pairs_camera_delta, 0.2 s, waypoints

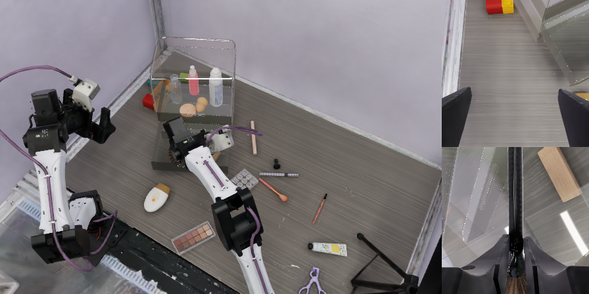R -85 4 1316, 26 -11 96, 34 94 2, 16. L -342 -75 1170, 44 -36 82, 86 44 -27, 89. Camera 1215, 0 -54 -84

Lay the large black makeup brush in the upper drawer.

R: position x=+1 y=+0 z=+10 rotation rx=+2.8 ry=+1.8 rz=+0.7 grip=-16 | L: position x=+0 y=+0 z=+0 rotation rx=-0.3 ry=+0.0 rz=-0.6 grip=-1
